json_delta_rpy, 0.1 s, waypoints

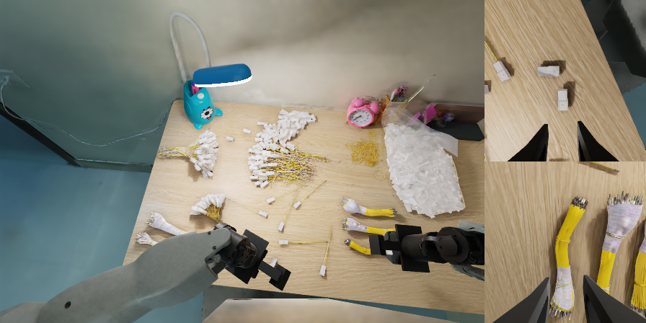R 244 -320 86, 10 17 -98, 99 -7 9, 29. L 215 25 83, -6 -30 -95, -85 51 -11, 25. Base. Head 0 63. Camera 161 58 762, 45 0 -89, 0 -100 0

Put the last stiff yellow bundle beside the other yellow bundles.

{"done": true}
